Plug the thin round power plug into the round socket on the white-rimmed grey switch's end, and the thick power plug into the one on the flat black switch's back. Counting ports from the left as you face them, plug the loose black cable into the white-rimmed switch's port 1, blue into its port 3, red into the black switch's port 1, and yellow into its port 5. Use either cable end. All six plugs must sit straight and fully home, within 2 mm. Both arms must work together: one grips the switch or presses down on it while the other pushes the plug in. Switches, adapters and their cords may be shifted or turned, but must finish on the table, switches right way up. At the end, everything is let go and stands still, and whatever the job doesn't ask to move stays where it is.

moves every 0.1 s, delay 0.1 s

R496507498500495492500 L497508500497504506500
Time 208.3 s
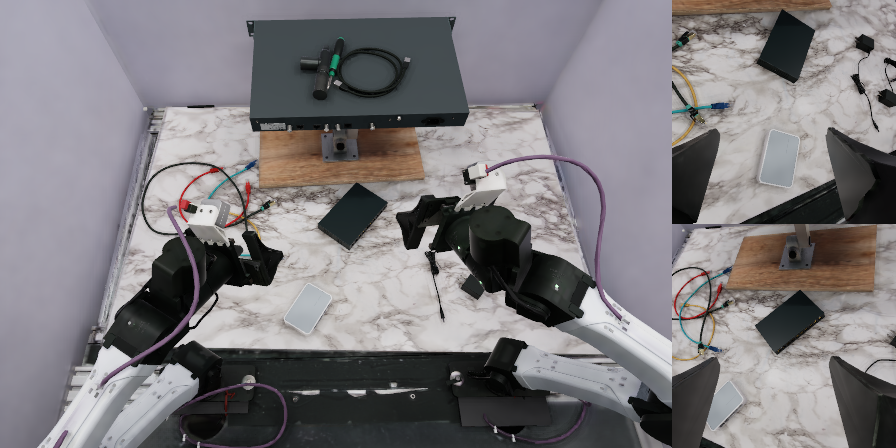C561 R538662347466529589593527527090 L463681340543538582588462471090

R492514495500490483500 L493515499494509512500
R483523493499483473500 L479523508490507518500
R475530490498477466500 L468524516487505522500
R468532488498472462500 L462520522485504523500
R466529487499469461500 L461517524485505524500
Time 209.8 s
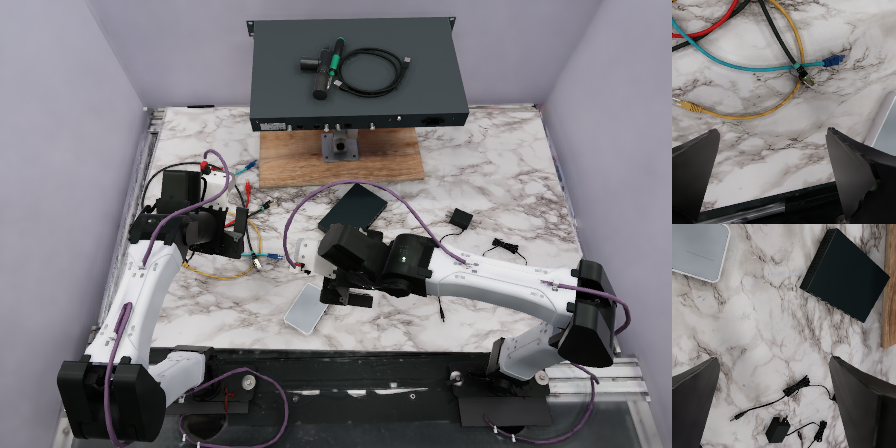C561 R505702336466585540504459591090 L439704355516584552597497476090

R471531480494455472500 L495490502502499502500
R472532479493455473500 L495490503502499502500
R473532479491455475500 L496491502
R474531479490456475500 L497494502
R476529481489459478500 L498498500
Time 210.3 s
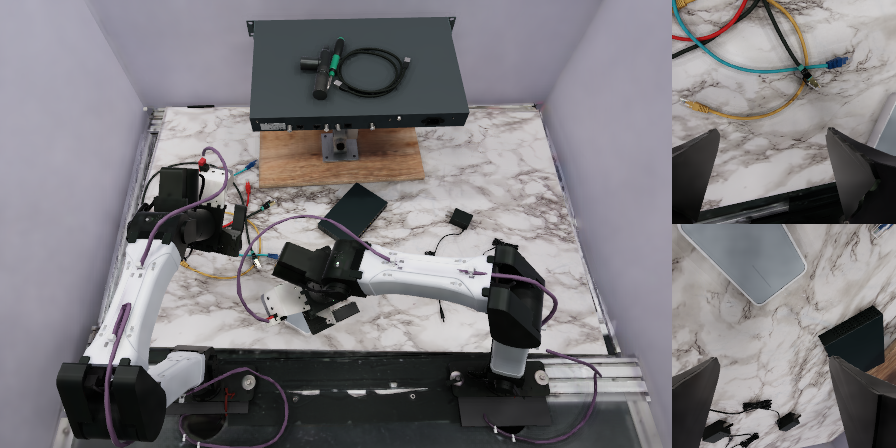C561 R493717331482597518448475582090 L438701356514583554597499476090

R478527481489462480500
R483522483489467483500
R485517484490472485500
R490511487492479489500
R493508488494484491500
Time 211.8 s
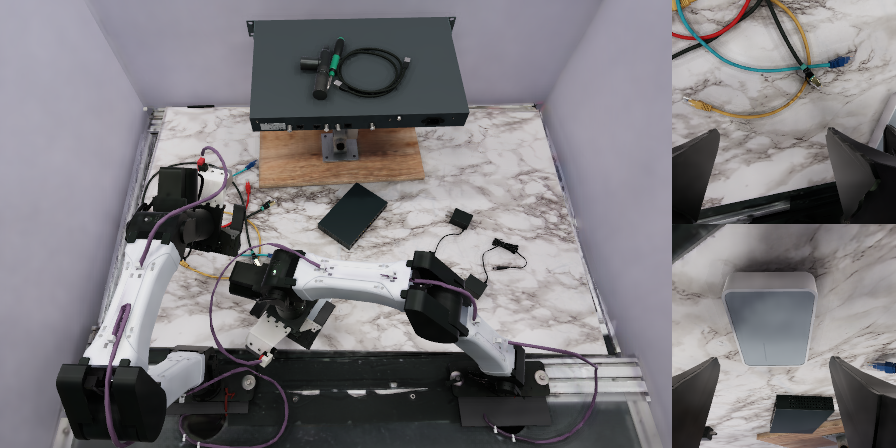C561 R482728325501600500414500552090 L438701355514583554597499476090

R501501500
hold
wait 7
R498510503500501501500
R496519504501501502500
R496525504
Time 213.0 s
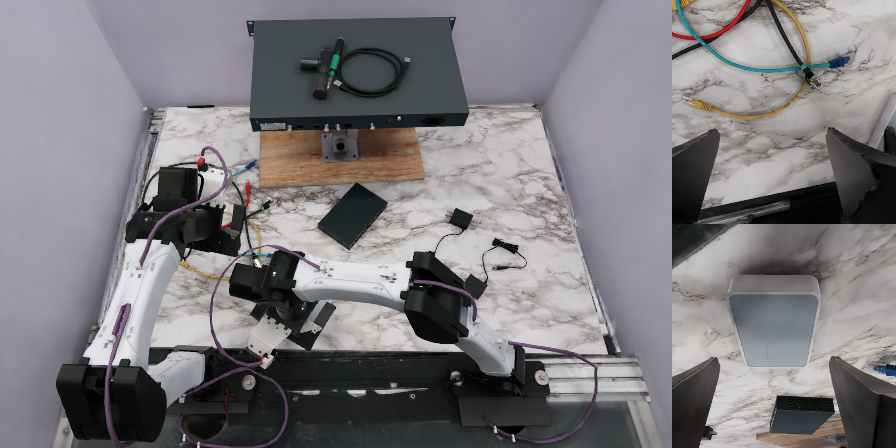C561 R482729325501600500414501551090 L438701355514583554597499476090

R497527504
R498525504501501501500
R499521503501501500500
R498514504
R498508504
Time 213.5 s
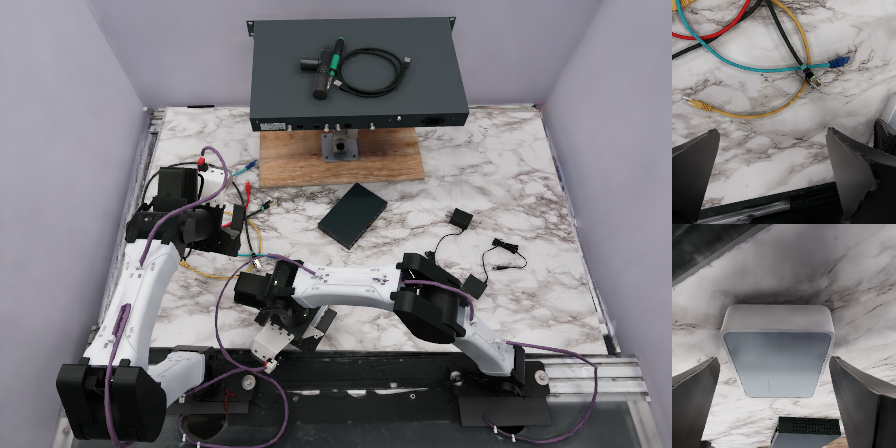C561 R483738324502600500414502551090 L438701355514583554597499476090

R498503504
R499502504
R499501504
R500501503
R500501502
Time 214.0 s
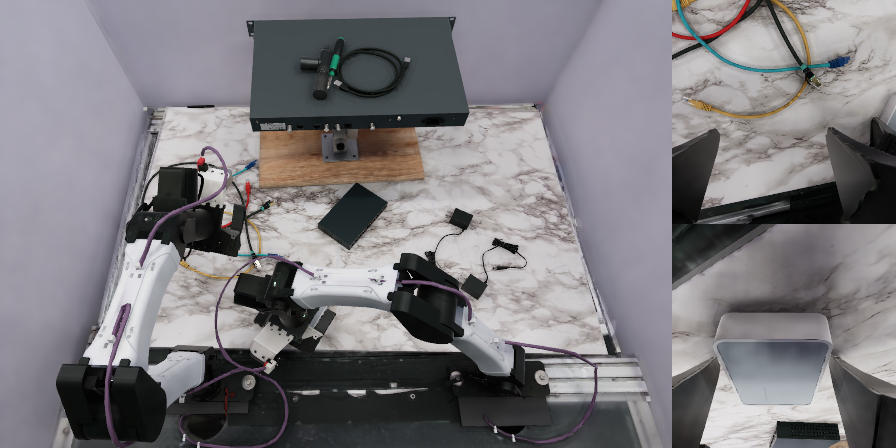C561 R482738325501600500414501551090 L438701355514583554597499476090

R501501502
hold
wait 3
R500500500500500500469
R500500500499500500469
R500500499499500500477
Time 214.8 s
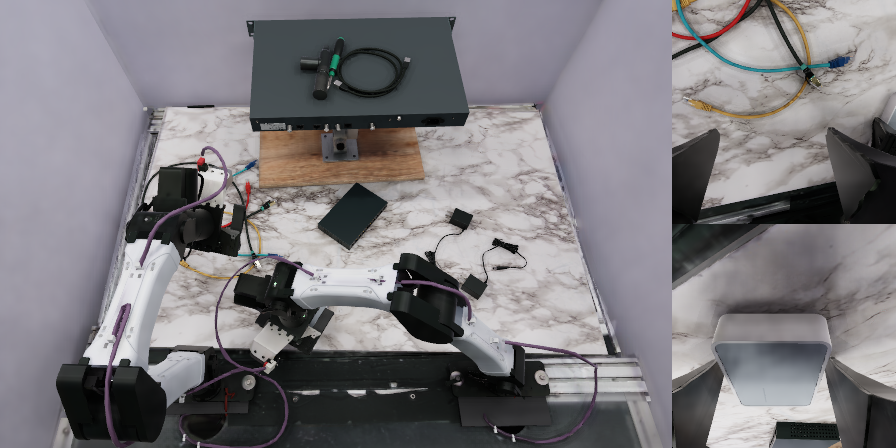C561 R482739325501600501414501551070 L438701355514583554597499476090

R500500499500500500490
R500500500500500500490
R500500500500500500490
R503495502500506500490
R506490503500513499490
R511490512500528499490
R515490522499540499490
R516490533500554499490
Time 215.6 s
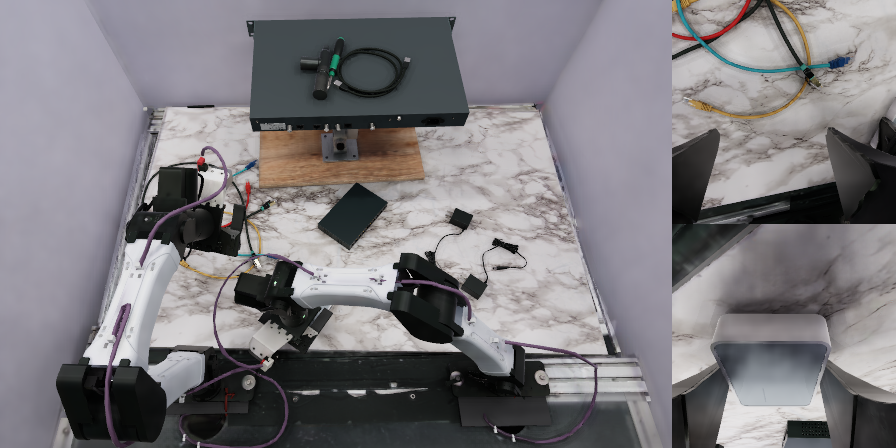C561 R485738326503600500424502565070 L438701356514583554597499476090

R516491539500564500490
R509491533501570500490
R503491525501573500490
R497491518501574501490
R496491515501575501490
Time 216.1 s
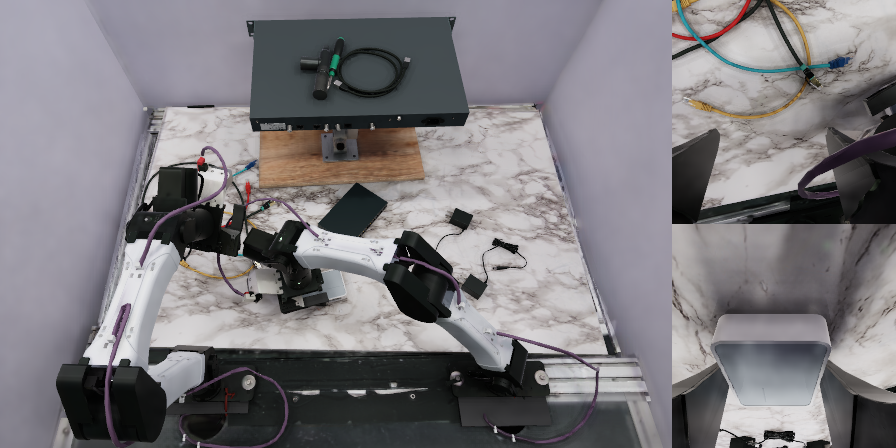C561 R488738341502600500492500600070 L438701356514583554597499476090

R498491515500576501490
R499491518500578502490
R501491519500577502490
R501491519500576502490
R501491517501569502490
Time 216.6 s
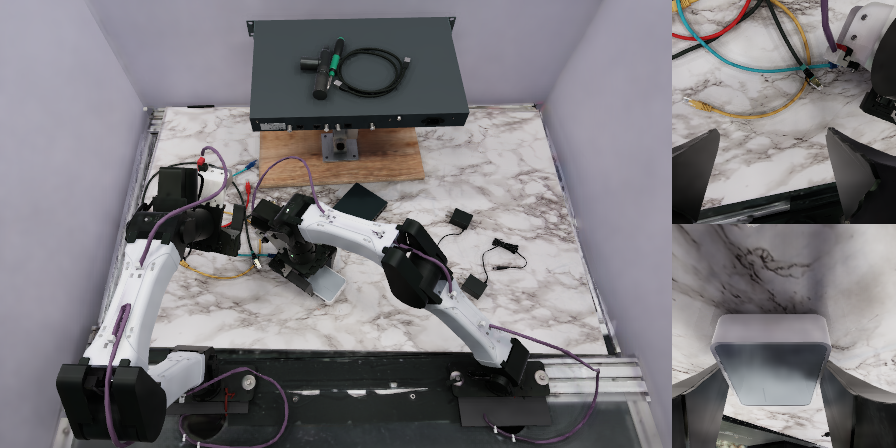C561 R489738348502600499572499570070 L438701356514583554597499476090

R500491515501563502490
R501491512501552502490
R503491510501544502490
R503493509502532502490
R503494510503523502490
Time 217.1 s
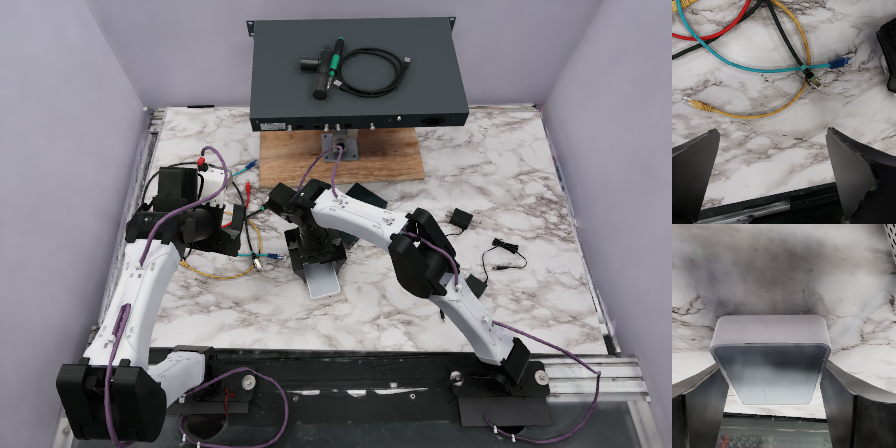C561 R490739351501600496598499517070 L438701356514583554597499476090

R503497510503515501490
R503500508503510500490
R503500507503506500490
R504500506503505500490
R503500507503504500490
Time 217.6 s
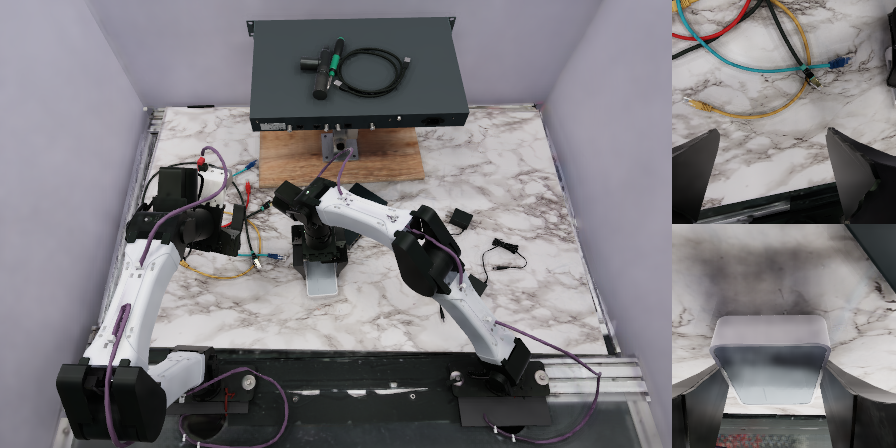C561 R491739351501600496600500507070 L438701356514583554597499476090

R503500507503503500490
R503500507503502500490
R502500506503502500490
R502500506503502500490
R502500506503501499490
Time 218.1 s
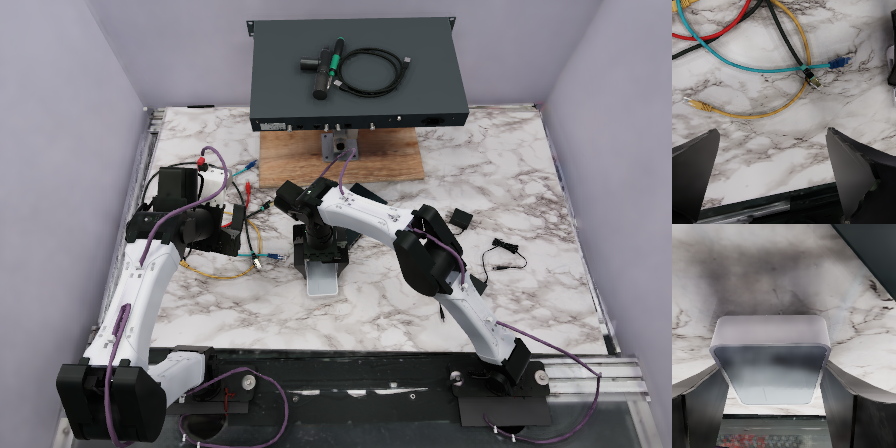C561 R491739351500600496600500505070 L438701356514583554597499476090

R501500506
R501500506
R501500506
R501500506
R501500505
R501500505
R501500505
R501500505
R501500505
R501500505
R501500505
R501500505
R501500505
R500500505502500500521
R500500505502500500521
R500500502501500500518
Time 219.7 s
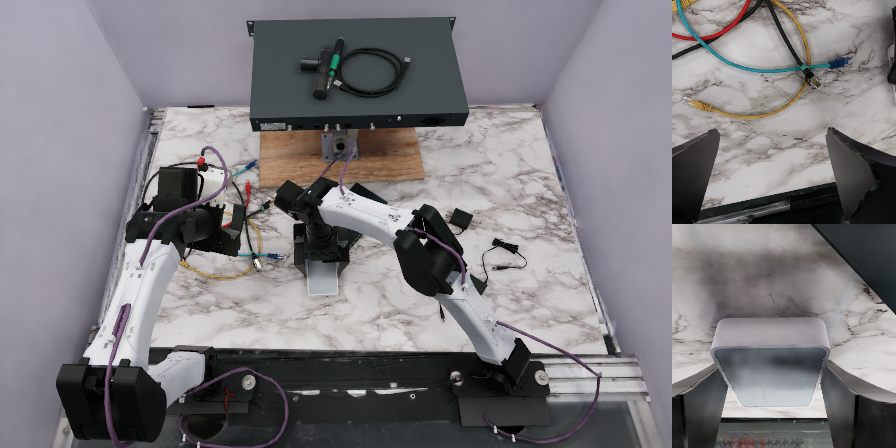C561 R492739355502600503600498504088 L438701356514583554597499476090

R498498492496499502500
R496498485493499502500
R495498484493499502500
R496498485493499502500
R499486484492499501500 L508505499496496497500
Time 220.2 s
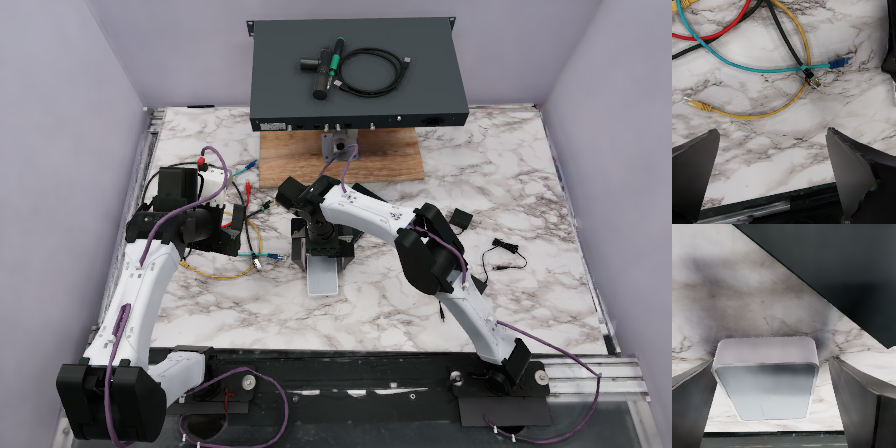C561 R492739356502600503600498503089 L438701356514583554597499476090

R503474484492499499500 L515510498492492495500
R506461488496498501500 L529518497484489493500
R506451494500497504500 L540526497478488493500
R527448488502496504500 L550530495473487496500
R546442483503495505500 L554532491470487498500
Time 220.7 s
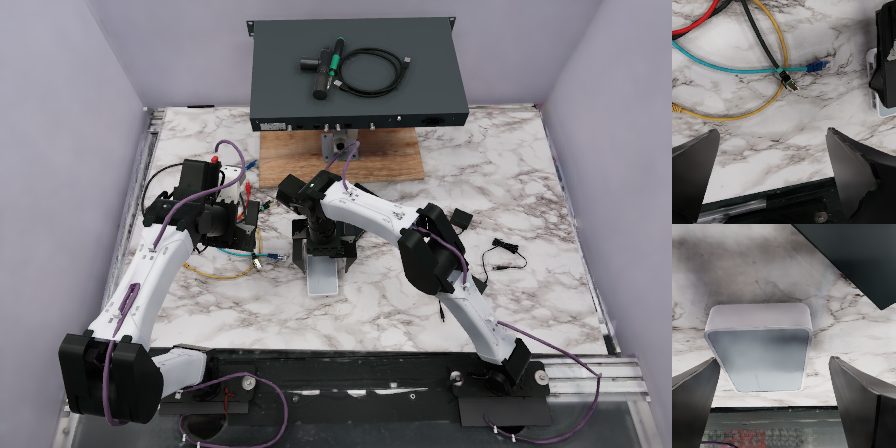C561 R495732352503600497600497505089 L449707357516589542598491483090

R567447475503494505489 L556529490470486502500
R574456479504494506489 L555527490470484504500
R577475481505494505460 L555527491473484507500
R576488481505493504461 L554527491474485509500
R574502480505493504461 L551528493480488510500
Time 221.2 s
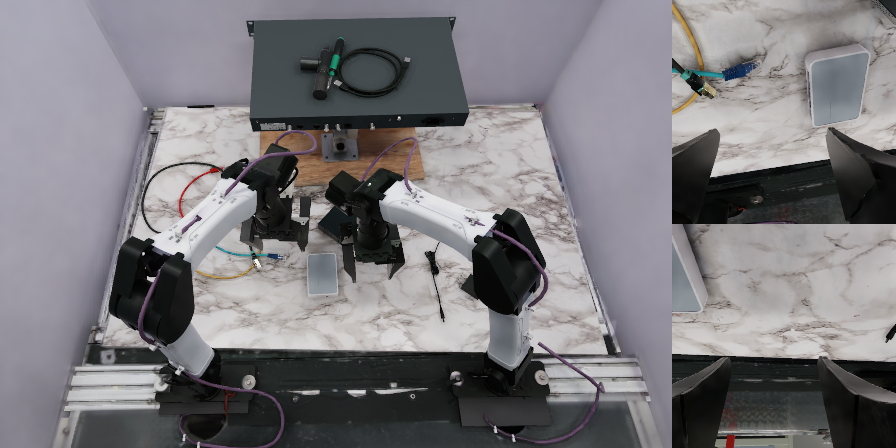C561 R525718339502600496600498509047 L475717359511598514599489495090

R572508482506493504484 L548527495484490510500
R565515487507495505492 L534529492488492509500
R557520491508496505500 L522530490490494508500
R542526495507497504500 L507528487492495508500
R532530496505497502500 L501524487493496507500
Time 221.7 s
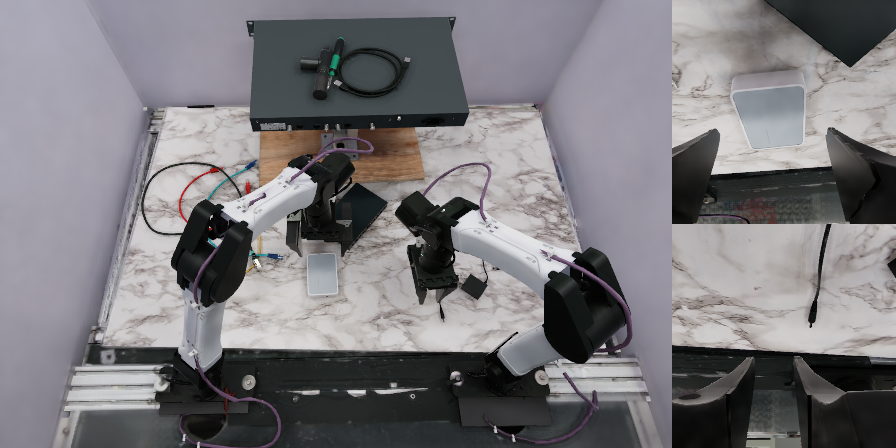C561 R553724328501600497600499510032 L491728359505600502600495500090

R519527499503497501500 L498516491496497505500
R513523500503498501500 L497510492497498504500
R506513505504498502500 L495508492497498505500
R502506506504498502500 L493508491496498505500
R499501508504498502500 L492508491496499505500
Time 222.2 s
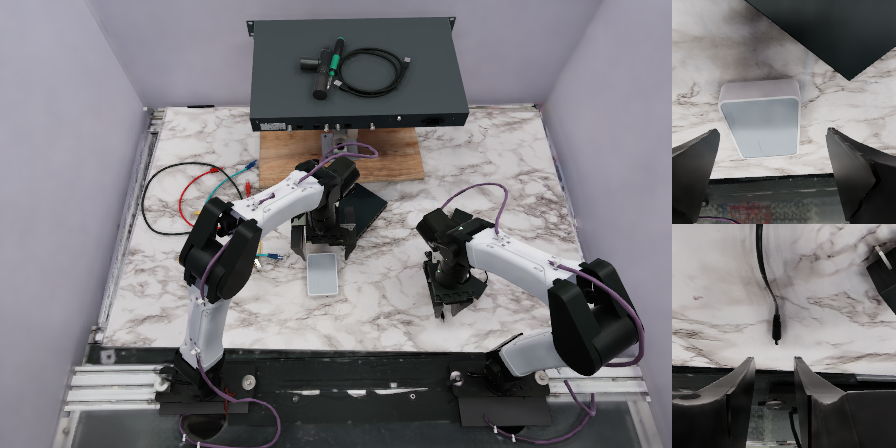C561 R560732325502600496599499511032 L493730359504600502600496502090

R499500507504499502500 L492508491496499505500
R499500506504499501500 L492507491496499505500
R499499505503499501500 L492506491496499505500
R500499504 L493505492496500504500
R501499503 L495503493497500502500
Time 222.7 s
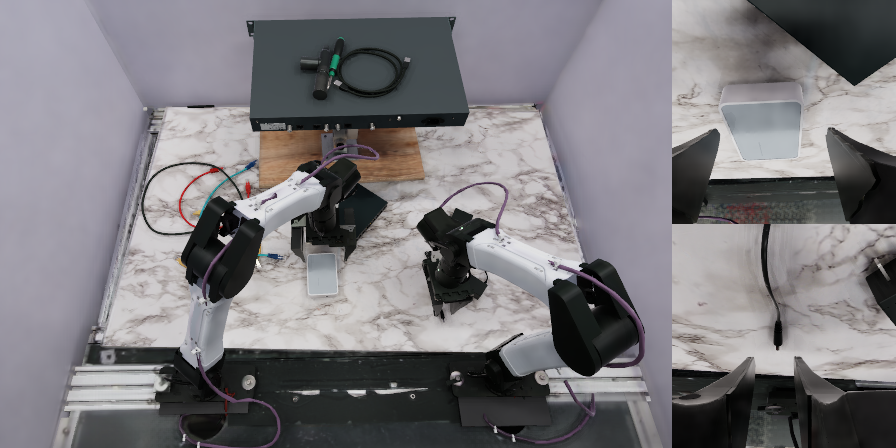C561 R559732327500600498599500512032 L492731358502600501600498503090

R501500502 L496502495
L498500497
L499499499
L501498501
L501498501
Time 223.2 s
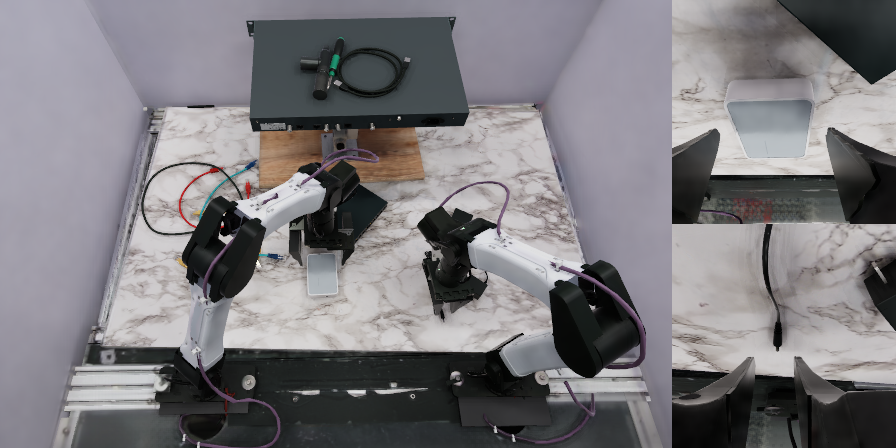C561 R559732327500600499599500512032 L491732357500600498600500503090

L501498501
L501498501
L501498501
L501498501
L501498501
L501498501
L501498500
R500508502501503501500 L503504500501500499500
R499515505502504501500 L504509500502499498500
R499518505502505501500 L503514498
R498517506502504501500 L503517497
R498516504501503500500 L503515497
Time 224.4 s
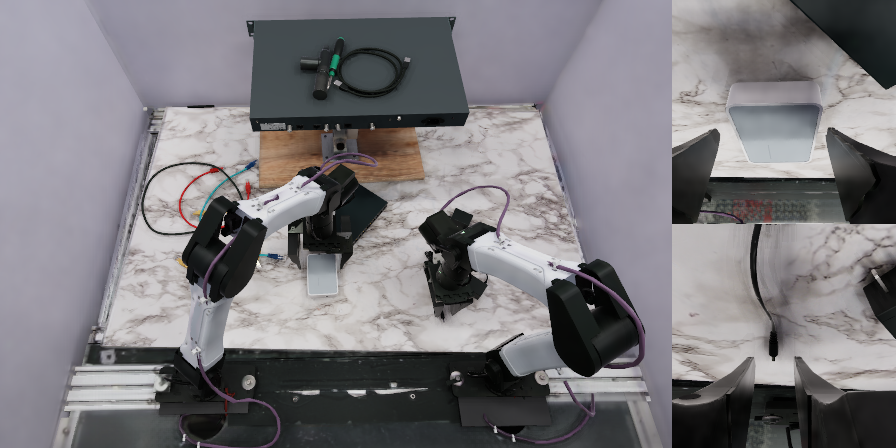C561 R560736327500600500599500511032 L489736355499600497600502503090

R499515501499503500500 L504514496502499498500
R500511500 L504509498
R499507501 L506503501502499498500
R499503502 L507499504503499498500
R498502501 L506498503502499498500
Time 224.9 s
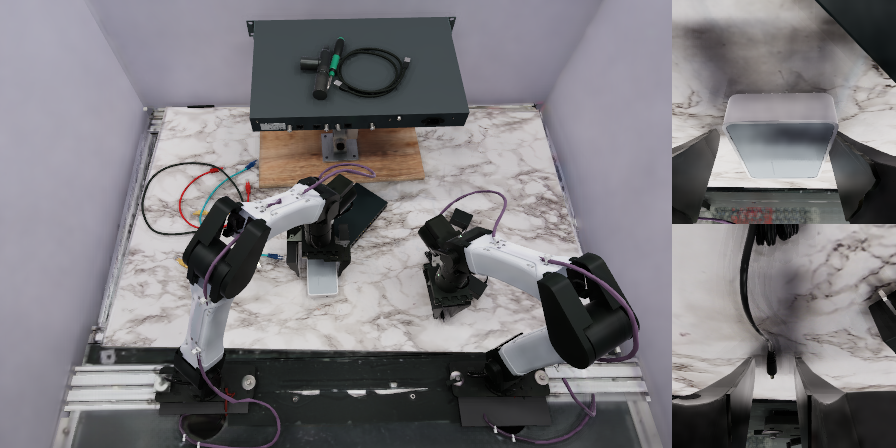C561 R560739327500600500599500510032 L489739353498600496600502503090

R499502500 L506498503502499498500
R499502500 L506498503502499498500
R499502500 L505498503
L504498502
L503498502
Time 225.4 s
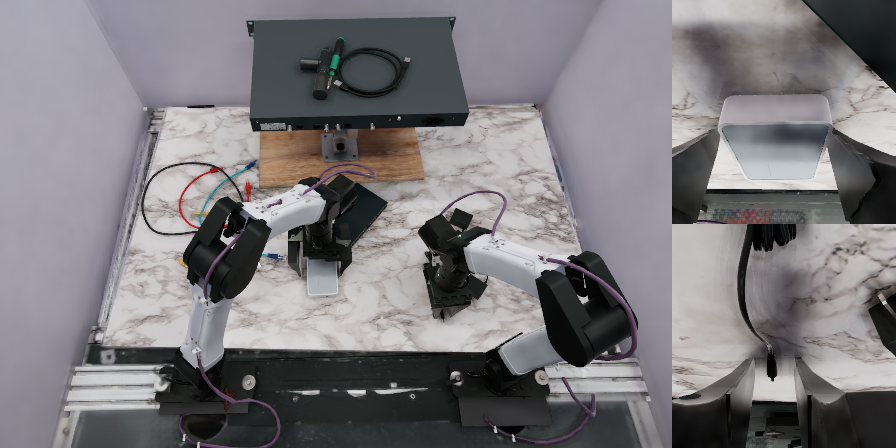C561 R560740328500600500600500509032 L490740354499600498600501504090

L502498501
L501498501
L501498501
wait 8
R498500500500500500469 L500499501500500500468
R498500500500500500469 L500499501500500500468
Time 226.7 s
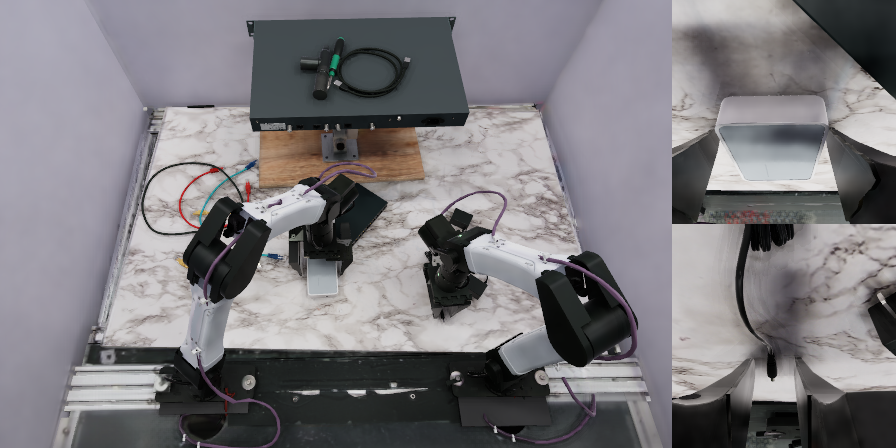C561 R560740327501600499600499508021 L490739354500600498600501504082

R498500500500500501480 L500499500500500500477
R497500500500500501494 L500499500500500500490
R497500500500499501494 L500500500500500500490
R498500500500500501494 L500500501500500500490
hold
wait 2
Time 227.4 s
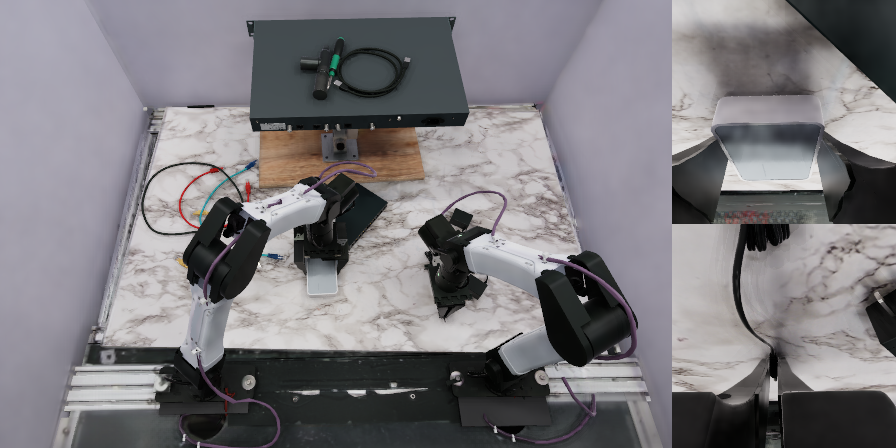C561 R560740327501600499600499508007 L491739354500600499600500504070

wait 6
R501489498499496500494 L499503499
R504478495498492499494 L499506499
R499472498498480499494 L499506499
R494468503499468499494 L499505498
R487469506500455499494 L498505498
R484472506500447498494 L498505497
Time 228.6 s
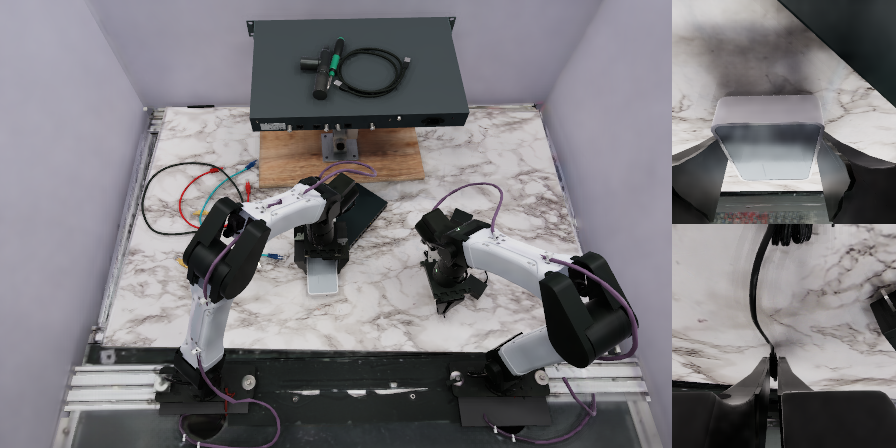C561 R555733330498600500595501532007 L491739354501600499600500504070

R484475505499443497494 L498505497
R485476506499442496494 L498505497
R484478506500442496494 L498505497
R482480506501441497494 L497505497
R481485502501440497494 L497505497
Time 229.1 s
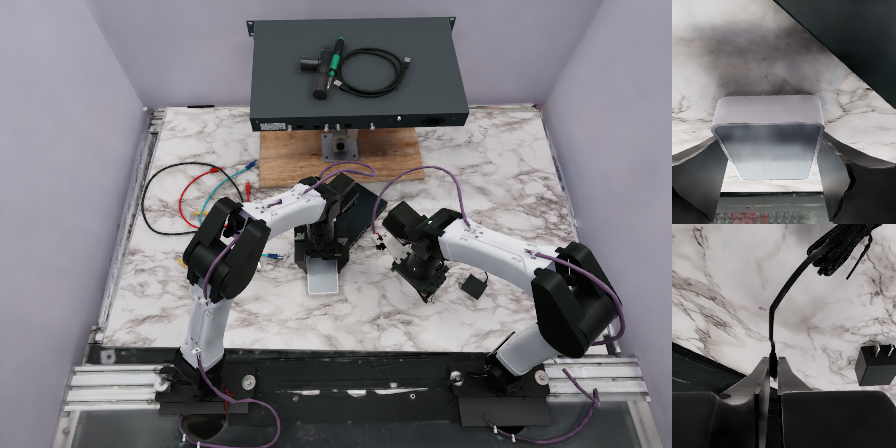C561 R546727333498600500561501579007 L491739355501600499600499504070

R481488499500439496494 L497505497
R481490498501438496494 L497505497
R480491498501437496494 L498504497
R480491498502438497494 L498504498
R480491499502438497494 L498504498
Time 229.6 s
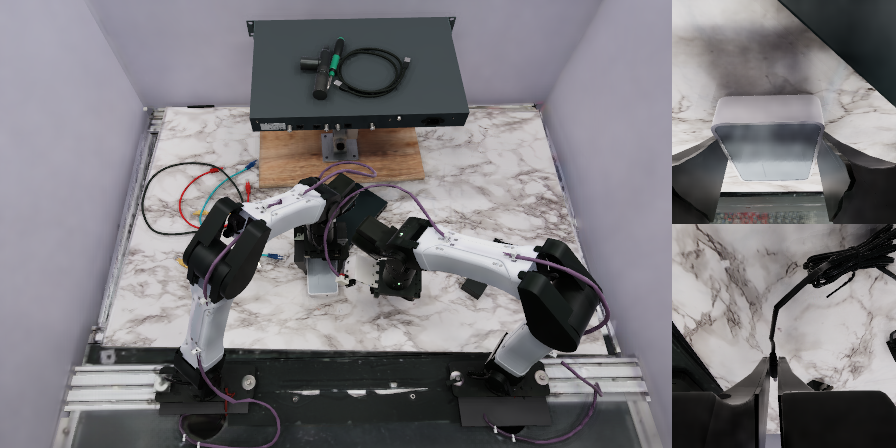C561 R535727331499600499489500599007 L491739354501600499600499504070

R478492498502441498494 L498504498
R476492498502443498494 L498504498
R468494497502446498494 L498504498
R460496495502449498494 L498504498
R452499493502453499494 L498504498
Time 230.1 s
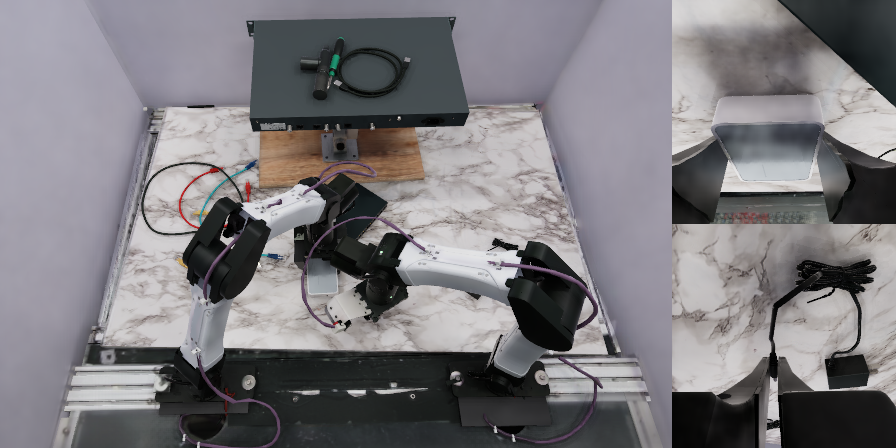C561 R525728329499600499438500578007 L491739354501600499600499504070

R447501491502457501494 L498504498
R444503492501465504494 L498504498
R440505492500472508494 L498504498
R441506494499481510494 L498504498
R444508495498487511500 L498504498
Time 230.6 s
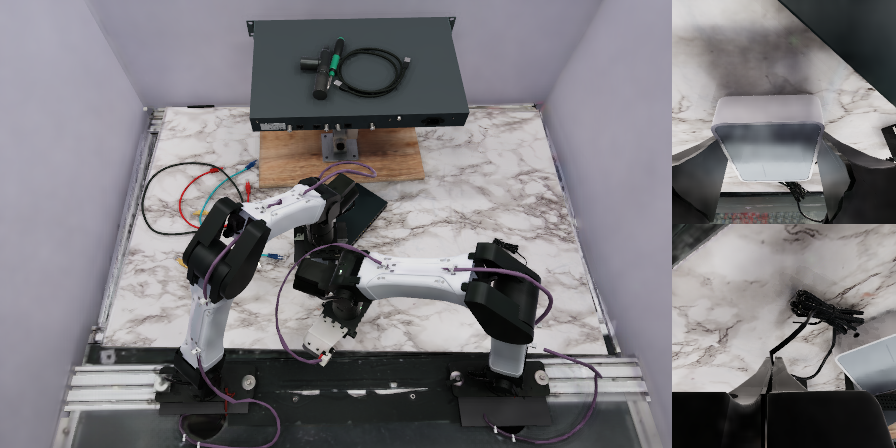C561 R505733325497600497413499550002 L491739354501600499600499504070

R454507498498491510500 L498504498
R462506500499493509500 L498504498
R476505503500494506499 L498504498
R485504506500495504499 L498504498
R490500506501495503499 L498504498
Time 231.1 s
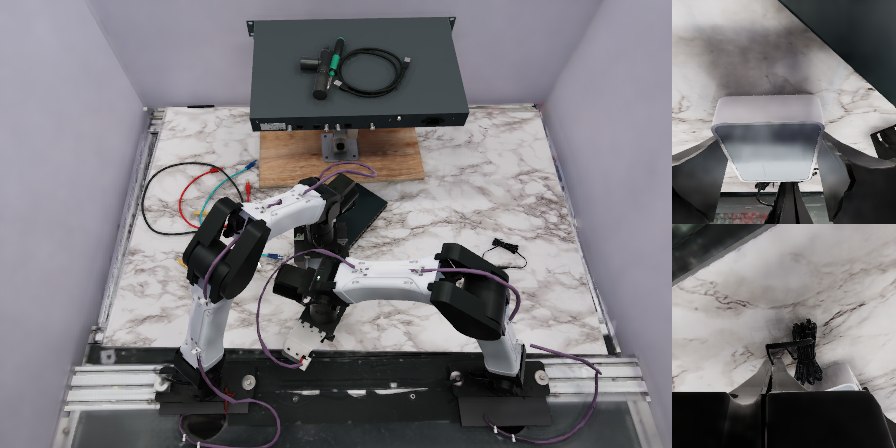C561 R494739324491599493412495546002 L491739354501600499600499504070

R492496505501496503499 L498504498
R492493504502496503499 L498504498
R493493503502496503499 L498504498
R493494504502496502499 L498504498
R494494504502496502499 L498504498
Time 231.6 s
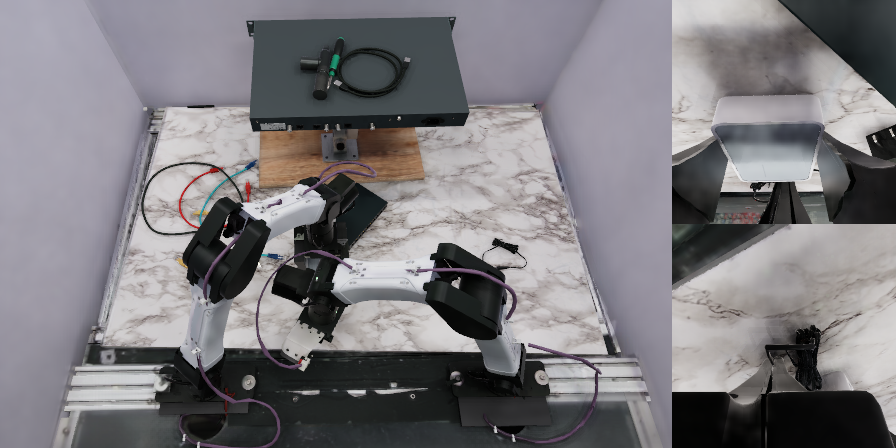C561 R493740324489599493411494545002 L491739354501600499600499504070

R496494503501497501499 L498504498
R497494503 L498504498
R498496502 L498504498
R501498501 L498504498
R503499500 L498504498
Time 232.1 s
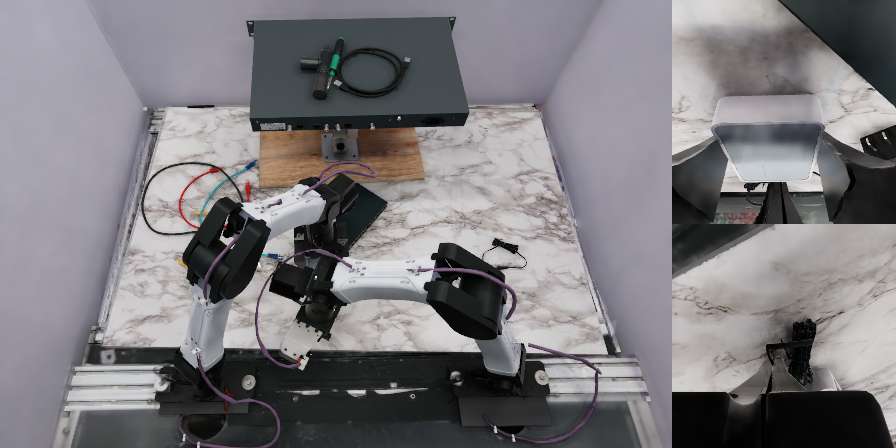C561 R491738325488599494410492542002 L491739354501600499600499504070

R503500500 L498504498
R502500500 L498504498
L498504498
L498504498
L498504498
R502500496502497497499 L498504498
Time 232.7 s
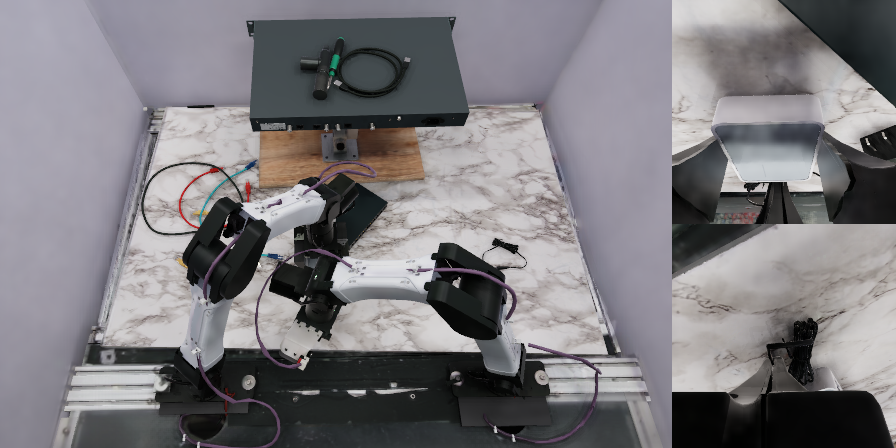C561 R492738325488599493410492542002 L491739354501600499600499504070

R503501492504494495499 L498504498
R504501489505491493499 L498504498
R504503487506490492499 L498504498
R505503486505489492499 L498504498
R507504486505490492499 L498504498
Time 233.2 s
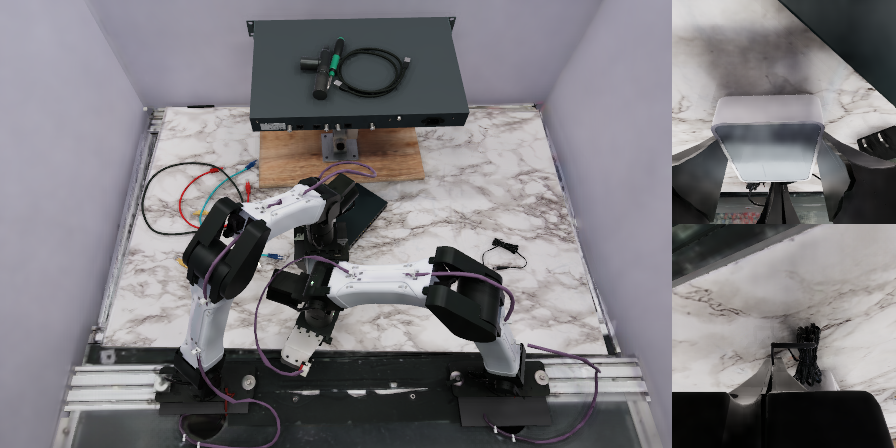C561 R492738323494600497407495535002 L491739354501600499600499504070

R508504487504491493499 L498504498
R508504487503492493499 L498504498
R507505490502494494499 L498504498
R507505493501496495499 L498504498
R507504495501497496523 L498504498
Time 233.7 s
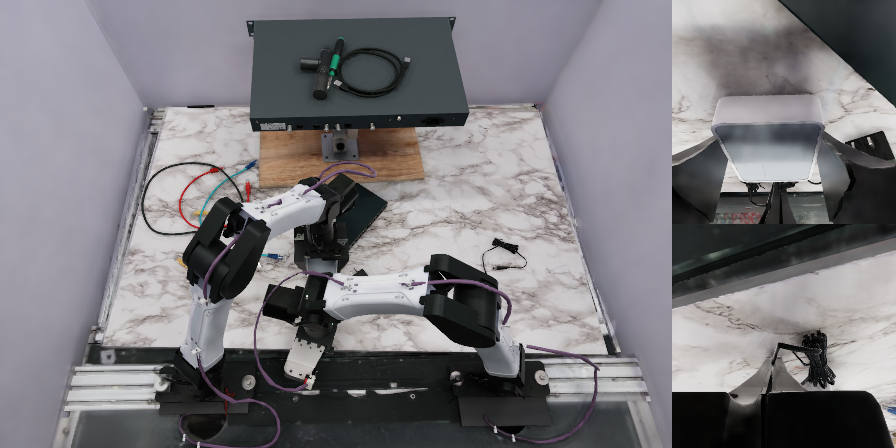C561 R493739320498600500404498528002 L491739354501600499600499504070

R506503496501498497523 L498504498
R506502495501498497520 L498504498
R505503495500498497500 L498504498
R505503495500498497500 L498504498
R505503497 L498504498
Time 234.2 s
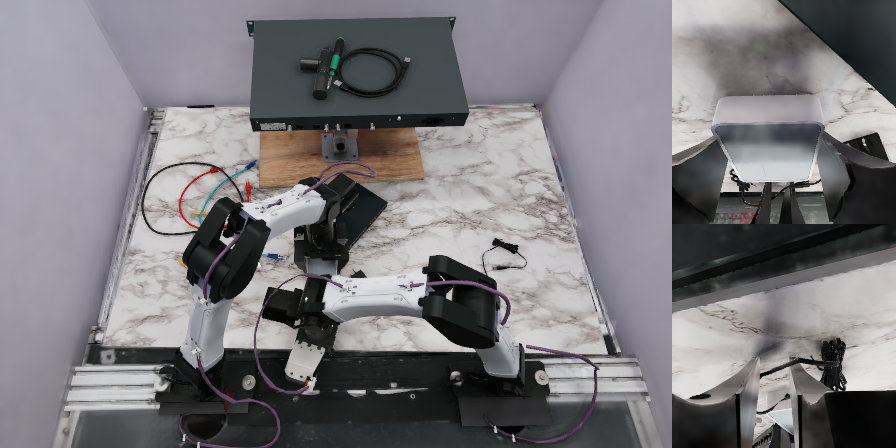C561 R493739319499600500404499527023 L491739354501600499600499504070

R505503499 L498504498
R504503500 L498504498
R504502500 L498504498
R503502499 L498504498
R503502499 L498504498
R502502500 L498504498
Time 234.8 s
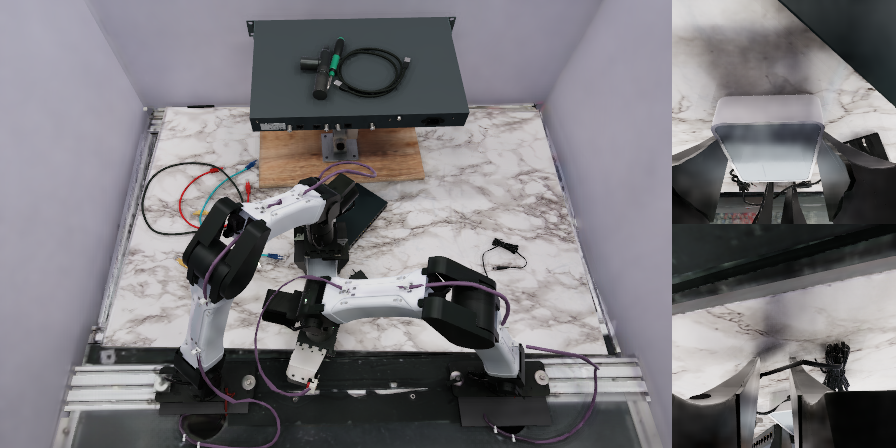C561 R493739318500600500403500526023 L491739354501600499600499504070

R502501500 L498504498
L498504498
L498504498
L498504498
L498503498
L498504498
L498504498
L498504498
L498504498
L498504498
R502491499500504500500 L497502503
R505481499500508499500 L495501509499502501490
R506479500500520499500 L496500515500501500490
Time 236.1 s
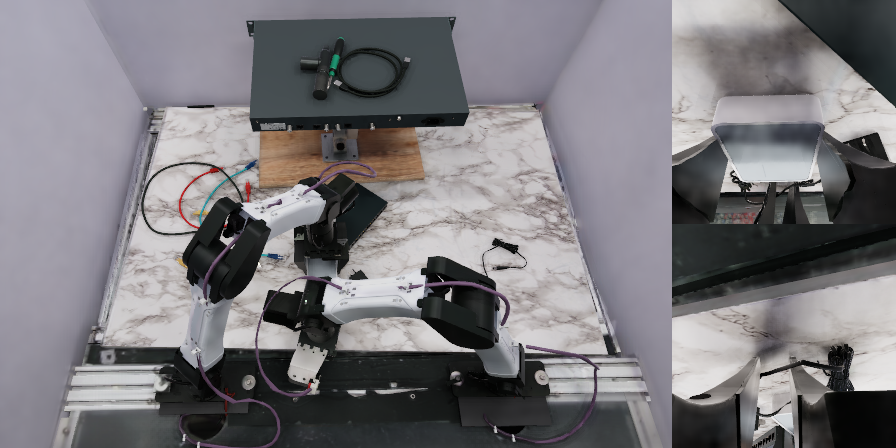C561 R495739318503600500404503527023 L491739354501600499600499504070

R504476501501531501500 L497499520
R500477505502543504505 L497501520
R501481508502551505505 L498503516
R503485510502553504500 L499503511
R503487512502553504500 L500502510
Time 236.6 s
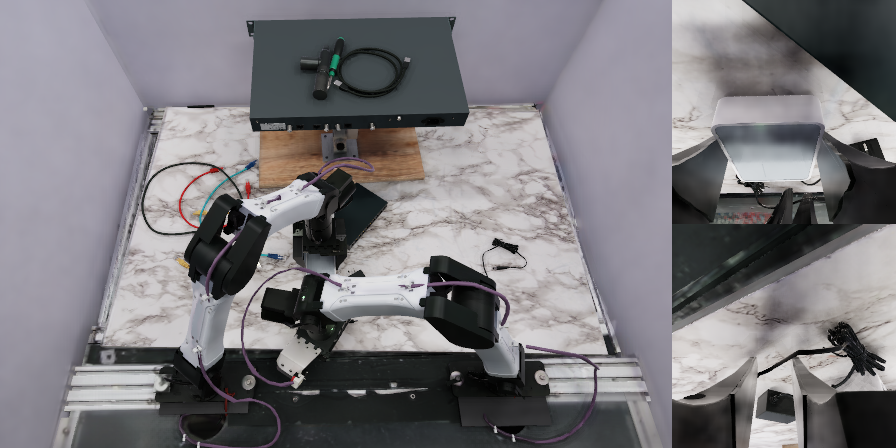C561 R498736318504600499422504562028 L490739357501600498600499503070

R502489513501546504500 L500502510
R500491512501540504500 L500502509
R499492510501530503500 L500502509
R497492508501524503500 L500502508
R495493506501516503500 L500502506
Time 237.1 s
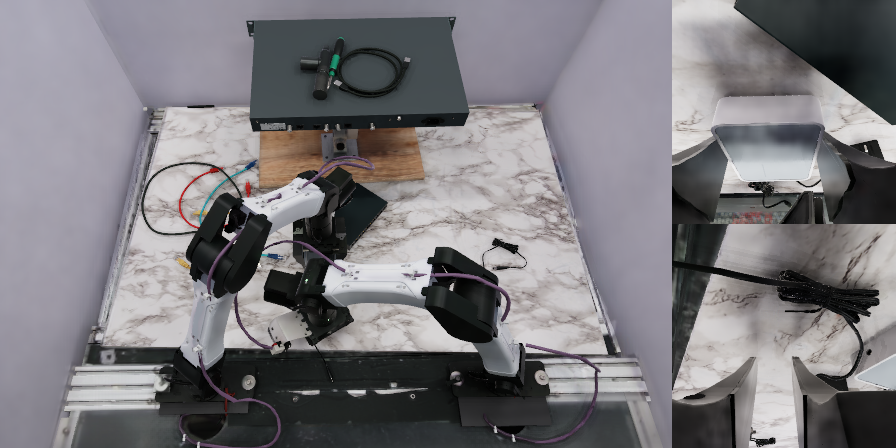C561 R501734321503600499454502589028 L490739358501600498600499503070

R494494505501511503500 L500502505
R493494505501507503500 L500502504
R493494506501506503500 L500502504
R493494506501505503500 L501502504
R493494506501504503500 L501502503
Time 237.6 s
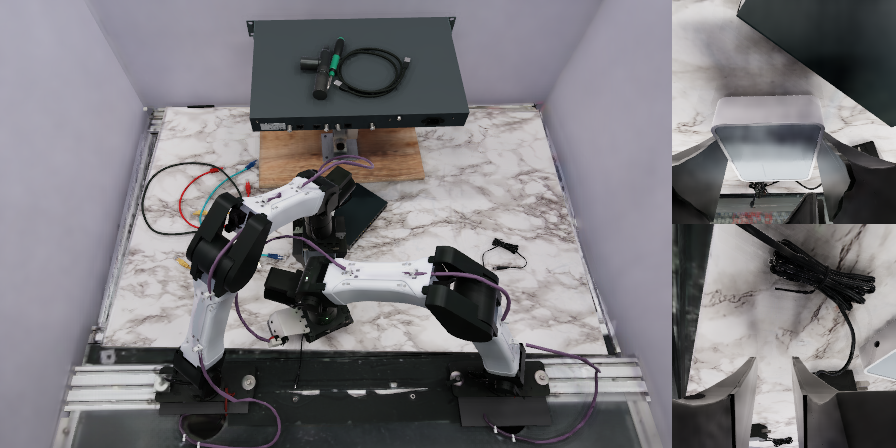C561 R501734321503600499460502592028 L490739358501600498600499503070

R493495506501503503500 L501502503
R496497504 L501502503
R498499501 L501502503
L501502502
L501502503
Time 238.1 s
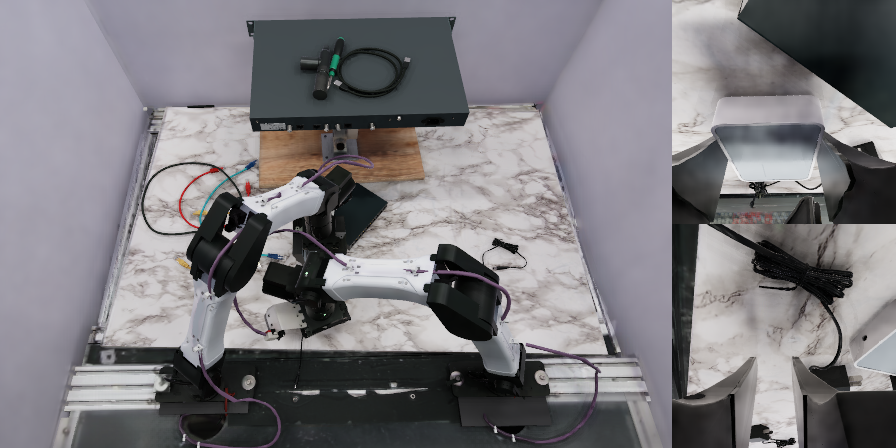C561 R500733322501600500463500593028 L490739359501600498600499503070

L501502503
L501502503
L501502502
R502498494500515500500 L501502503
R505496488500530500500 L501502503
R508492480500545500500 L501502502
R511488475500554500500 L501502502
R514483471500561500500 L501502502
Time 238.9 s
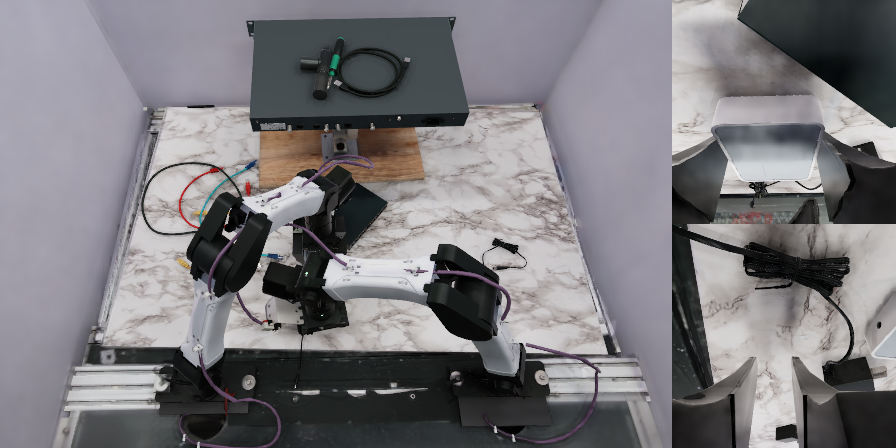C561 R500733319502600500494500600028 L490739359501600498600499503070

R517479468500564501500 L501502503
R518478466500565502500 L501502503
R515479466500565502500 L501502503
R501488467499565503500 L501502502
R488496469498565504500 L501502503
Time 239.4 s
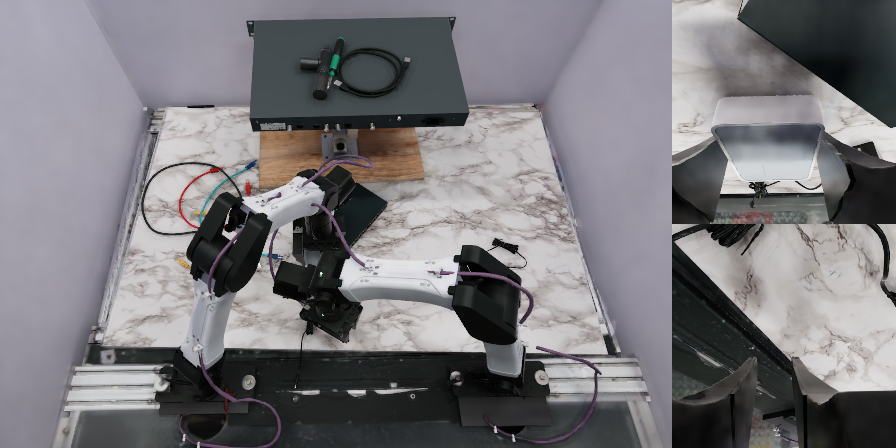C561 R504726311499600501564500577028 L490739359501600498600499503070

R477505469497565505500 L501502502
R470509470496565506500 L501502503
R468510470496562506500 L501502503
R468511470495558506500 L501502502
R474513471495548504500 L501502502
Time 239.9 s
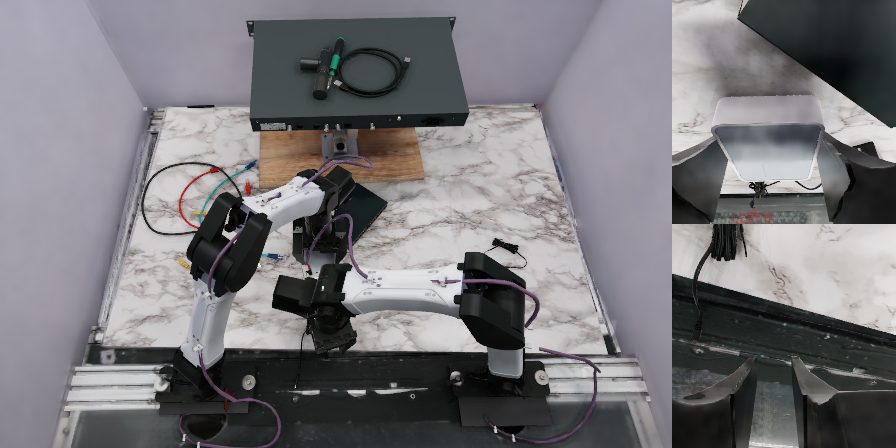C561 R495728301494600501599505515028 L490739359501600498600499503070

R478516473495538502500 L501502503
R475517480496526500500 L501502503
R471518485497516499500 L501502502
R469514491498509500500 L501502503
R469506493499504502500 L501502503
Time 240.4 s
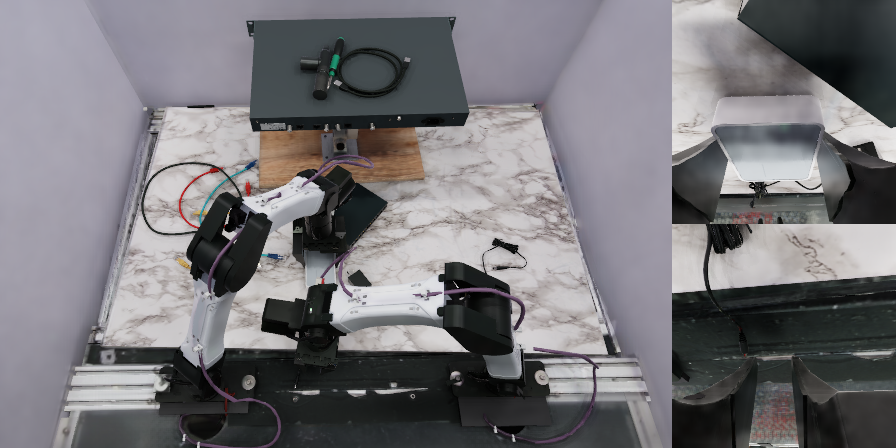C561 R484734296494600500598506482028 L490739359501600498600499503070

R481501494499502502500 L501502502
R490499493 L501502502
R499500493 L501502502
R501501493 L501502502
R501501492 L501502502
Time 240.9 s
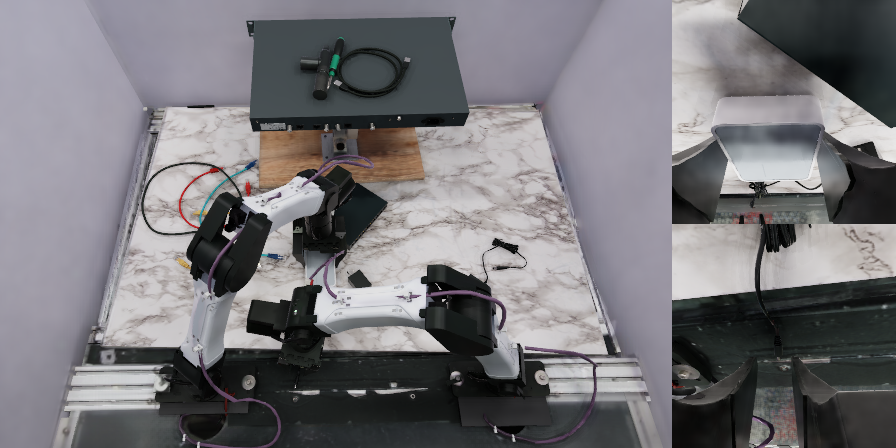C561 R480734296492600501598508480028 L490739359501600498600499503070

R501501492 L501502502
R501501493 L501502503
R501501495 L501502503
R501501498 L501502503
L501502502
